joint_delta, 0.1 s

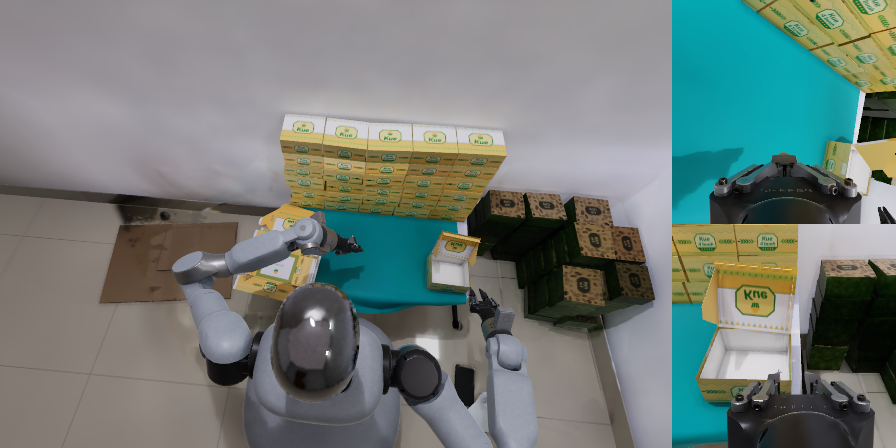R joints -137 48 81 120 58 -21 -9, 325 -501 110, 80 0 -61, -1 -100 0, 29. L joints 13 -55 36 -111 -150 7 -59, 433 -98 123, 22 -62 -75, 20 -73 66, 0. Camera -105 -27 1303, 47 2 -88, 9 -100 2

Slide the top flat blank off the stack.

R492495502500504505503501 L495528497498482528485500
